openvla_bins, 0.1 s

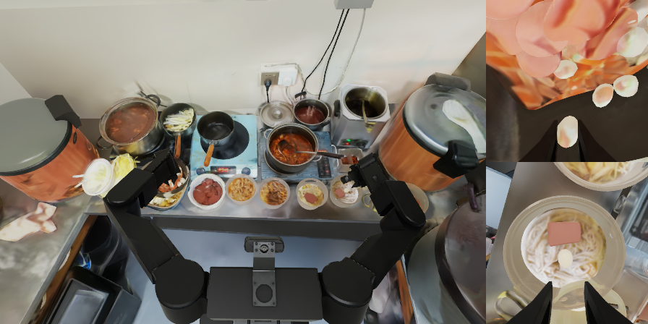R 483 94 1313, -16 49 85, -36 -84 41, 28. L -322 95 1326, 0 67 74, 88 -35 31, 17. Camera 1331, -1 -50 -87

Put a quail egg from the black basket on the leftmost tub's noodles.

128 128 128 128 128 128 73 128 129 129 128 128 128 36
